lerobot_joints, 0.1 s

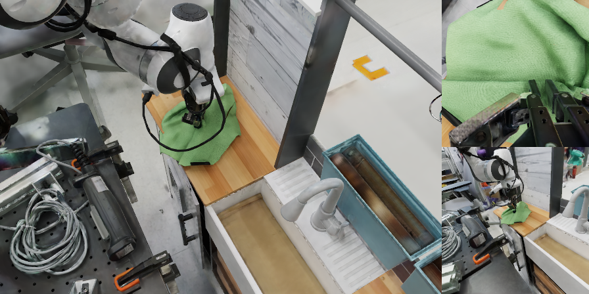R joints 22 56 0 -103 -5 159 70, 560 231 140, 0 -2 -100, 69 73 -1, 14. Camera 347 -367 985, 23 50 -84, 91 -42 0
{"j1.pos": 21.6, "j2.pos": 55.9, "j3.pos": 0.3, "j4.pos": -102.8, "j5.pos": -4.7, "j6.pos": 159.2, "j7.pos": 69.6, "grip.pos": 15}

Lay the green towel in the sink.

{"j1.pos": 20.6, "j2.pos": 51.7, "j3.pos": 0.7, "j4.pos": -108.2, "j5.pos": -4.8, "j6.pos": 160.8, "j7.pos": 68.6, "grip.pos": 0}
